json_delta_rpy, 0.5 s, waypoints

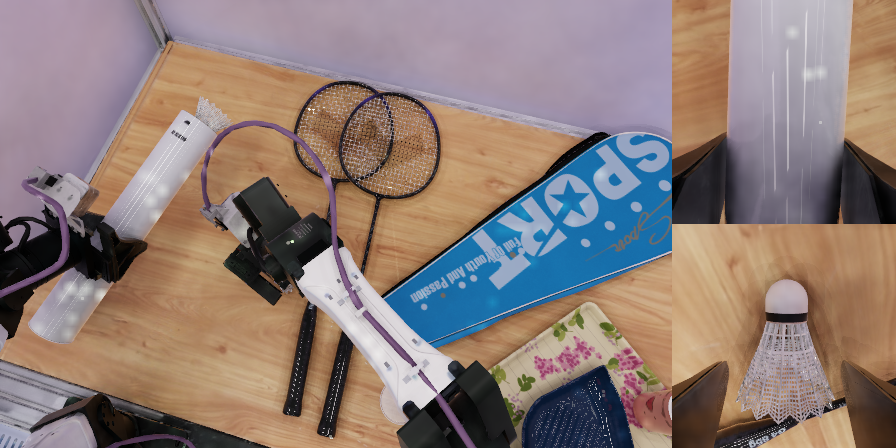R 315 147 39, 13 40 -91, 94 -33 -1, 74. L 283 391 113, 82 -27 -51, -30 -95 2, 64. Camera 145 6 745, 36 10 -93, 28 -96 0

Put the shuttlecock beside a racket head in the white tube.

{"right": {"position": {"x": 0.3, "y": -0.6, "z": -12.7}, "rotation": {"roll": -1.1, "pitch": 0.7, "yaw": -0.3}}, "left": {"grip": 0.66}}
